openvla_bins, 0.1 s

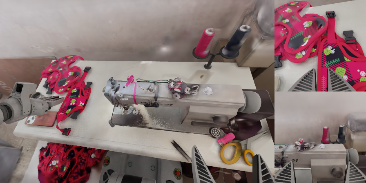R 179 133 257, 18 -68 71, 98 8 -18, 106. L -400 37 650, 15 -13 98, 98 18 -12, 23. Camera 594, -14 -46 -88

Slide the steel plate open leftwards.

125 125 131 129 129 129 206 136 125 120 131 134 131 52
